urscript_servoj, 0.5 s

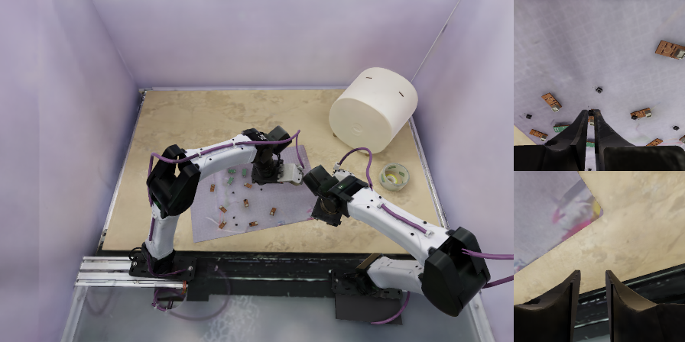R joints 41 72 47 -54 17 59, 172 -179 79, 31 -10 -95, -33 -94 -1, 25. L joints -45 117 92 -54 7 50, 295 19 54, 2 -21 -98, -99 10 -4, 5. Camera -139 -23 915, 48 7 -87, 8 -100 -3
servoj([0.7233, 1.2557, 0.8182, -0.9494, 0.2930, 1.0354]) # right
rq_move(180) # right
servoj([-0.7822, 2.0503, 1.5972, -0.9340, 0.1279, 0.8784]) # left
rq_move(241) # left

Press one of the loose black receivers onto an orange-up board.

servoj([-0.7072, 1.9901, 1.4968, -0.9492, 0.1925, 1.1565]) # left
rq_move(249) # left
